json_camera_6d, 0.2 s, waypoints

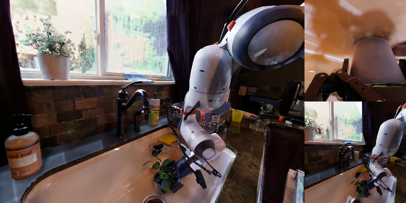R 47 395 591, -75 64 12, 2 21 -98, 81. Camera 315, 6 -98 -21
{"arm": {"position": [0.047, 0.395, 0.591], "rotation": [0.656, 0.736, 0.168, 0.020, 0.206, -0.978], "gripper": 0.081}}

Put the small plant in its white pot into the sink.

{"arm": {"position": [0.050, 0.397, 0.591], "rotation": [0.662, 0.731, 0.167, 0.020, 0.205, -0.979], "gripper": 0.088}}
